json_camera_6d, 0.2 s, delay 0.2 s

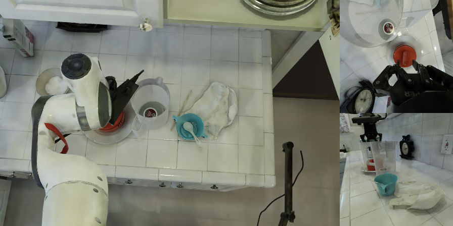R -213 -26 1053, 0 23 97, -51 84 -20, 50. Camera 1378, 0 -27 -96
{"arm": {"position": [-0.213, -0.026, 1.053], "rotation": [0.859, 0.497, -0.121, -0.512, 0.836, -0.199], "gripper": 0.050}}

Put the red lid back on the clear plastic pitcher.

{"arm": {"position": [-0.226, -0.022, 1.073], "rotation": [0.852, 0.512, -0.105, -0.522, 0.823, -0.224], "gripper": 0.050}}
